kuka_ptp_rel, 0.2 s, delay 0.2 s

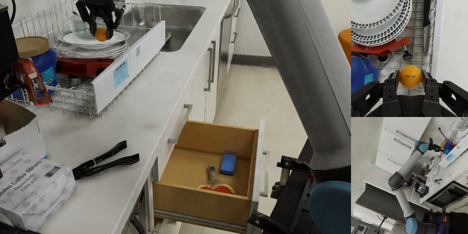R joints -202 -50 65 -121 -95 52, 799 -198 213, 22 -19 -96, -94 -29 -16, 38. Camera 111 563 556, 42 -73 -54, -87 -50 0

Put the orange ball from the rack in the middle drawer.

PTP_REL {A1 -2.70, A2 -2.69, A3 0.73, A4 2.04, A5 0.44, A6 -2.69}
GRIP(37.5)
